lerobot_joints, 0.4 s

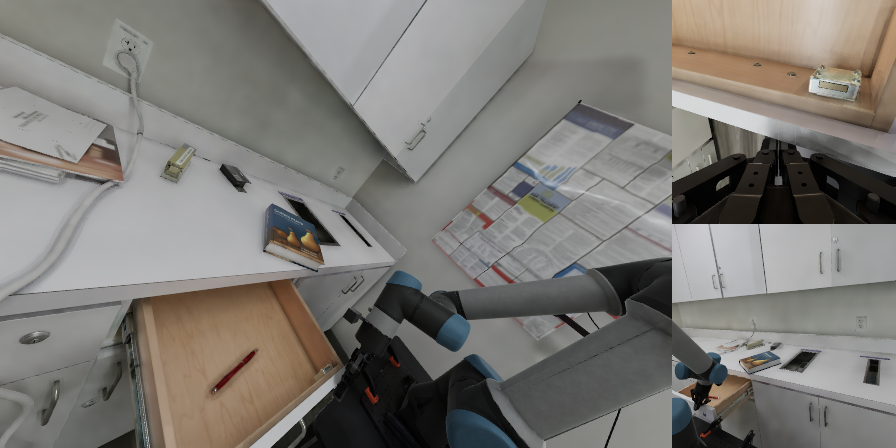R joints -177 -93 151 -132 -67 -5, 204 243 -54, -28 38 -88, 3 -92 -40, 1. Camera 238 690 356, 46 -84 -29, -59 -54 60
{"j1.pos": -176.7, "j2.pos": -92.8, "j3.pos": 151.2, "j4.pos": -132.3, "j5.pos": -67.1, "j6.pos": -5.0, "grip.pos": 1}

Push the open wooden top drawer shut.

{"j1.pos": -175.0, "j2.pos": -83.6, "j3.pos": 151.5, "j4.pos": -166.3, "j5.pos": -71.2, "j6.pos": -6.9, "grip.pos": 0}
